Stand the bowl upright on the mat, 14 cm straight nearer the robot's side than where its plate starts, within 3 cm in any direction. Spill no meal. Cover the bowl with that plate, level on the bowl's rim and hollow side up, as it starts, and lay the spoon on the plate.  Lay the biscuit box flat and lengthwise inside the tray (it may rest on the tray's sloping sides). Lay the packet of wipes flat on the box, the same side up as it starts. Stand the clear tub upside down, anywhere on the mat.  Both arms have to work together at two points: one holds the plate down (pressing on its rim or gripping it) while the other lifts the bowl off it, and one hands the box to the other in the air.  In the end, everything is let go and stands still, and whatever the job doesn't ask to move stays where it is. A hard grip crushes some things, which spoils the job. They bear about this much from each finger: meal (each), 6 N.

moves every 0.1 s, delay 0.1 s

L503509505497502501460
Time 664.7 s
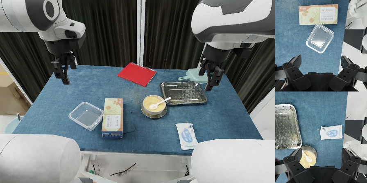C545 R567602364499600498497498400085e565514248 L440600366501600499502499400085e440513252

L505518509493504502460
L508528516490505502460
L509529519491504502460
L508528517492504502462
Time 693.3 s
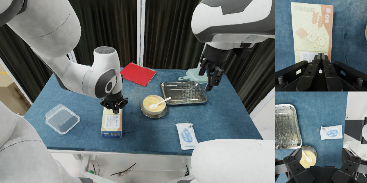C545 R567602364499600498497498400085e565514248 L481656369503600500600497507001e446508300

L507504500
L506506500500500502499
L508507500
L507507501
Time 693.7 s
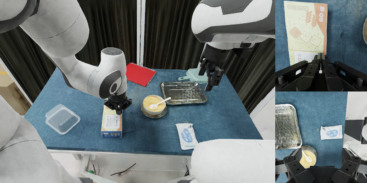C545 R567602364499600498497498400085e565514248 L484658369500600500600500506001e449509301

L501507501
L499508501
L500506500
L501505500
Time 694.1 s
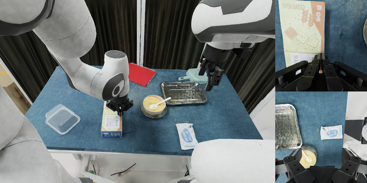C545 R567602364499600498497498400085e565514248 L484660369500600500600500507001e452509304

L501504500
L500505501
L500505501
L500504501
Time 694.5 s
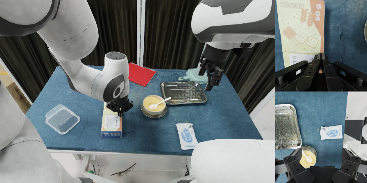C545 R567602364499600498497498400085e565514248 L484661369500600500600500507001e453510304

L500504501
L500503501
L500503501
L500503501
L500503501
L500503501
L500503501
L500503501
L500503501
L500503501
L500503501
L500503501
L502503501500500502499
L504502501500500503499
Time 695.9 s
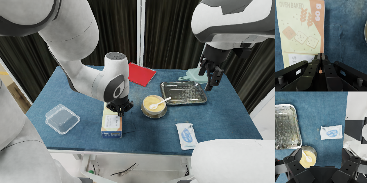C545 R567602364499600498497498400085e565514248 L484661369500600500600500507001e453510305

L506502501499500505499
L507503501499500506499
L508504501499500507499
L508504501500500507499
